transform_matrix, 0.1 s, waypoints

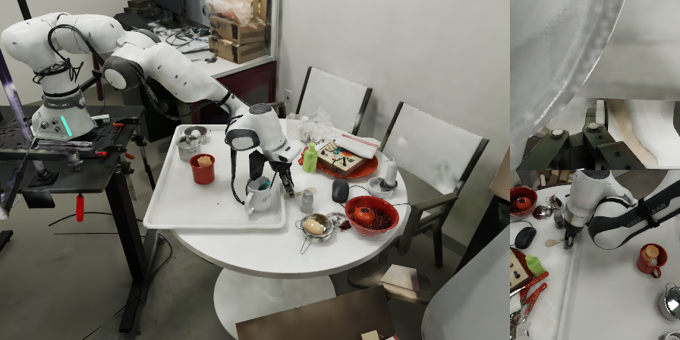R 795 -194 11, 34 0 -94, -1 100 0, 52. Camera 644 -1200 828, 2 81 -59, 100 -2 0
matrix: -0.942 -0.013 0.336 0.795 -0.013 1.000 0.002 -0.194 -0.336 -0.003 -0.942 0.011; gripper: 0.052

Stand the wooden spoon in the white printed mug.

matrix: -0.943 -0.001 0.333 0.795 -0.002 1.000 -0.002 -0.194 -0.333 -0.002 -0.943 0.008; gripper: 0.011
